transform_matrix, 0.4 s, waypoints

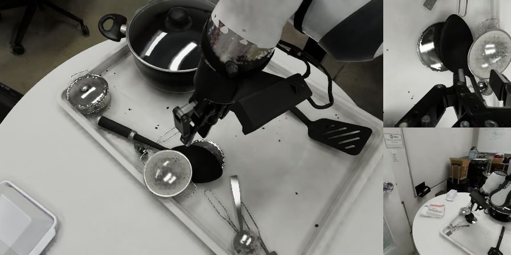R 673 17 114, 36 -1 -93, 93 -7 36, 37. Camera 809 165 536, -30 -34 -89, -74 67 -1
matrix: 0.072 0.929 0.363 0.673 0.997 -0.073 -0.013 0.017 0.014 0.362 -0.932 0.114; gripper: 0.037

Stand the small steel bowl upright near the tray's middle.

matrix: 0.065 0.928 0.367 0.678 0.998 -0.070 -0.001 0.020 0.024 0.367 -0.930 0.102; gripper: 0.038
